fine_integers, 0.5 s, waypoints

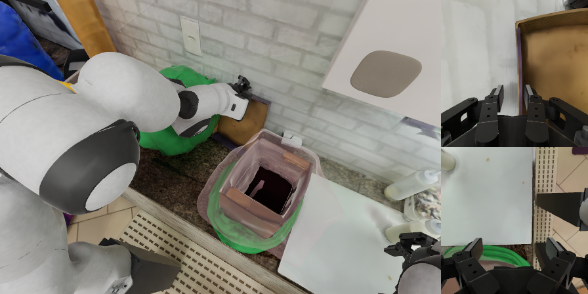R 327 -312 300, 0 0 -100, -100 1 0, 85. L 703 181 248, 84 -16 -51, -51 5 -86, 29. Camera 158 -13 793, 46 25 -85, 49 -87 1
32745,-31182,30028,22121,-22278,42,8494,70282,18073,24840,-15048,17382,-10231,2944

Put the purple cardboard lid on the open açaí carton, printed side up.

32745,-31182,30028,22121,-22278,42,8494,71433,17843,24252,-15013,17395,-10269,2684
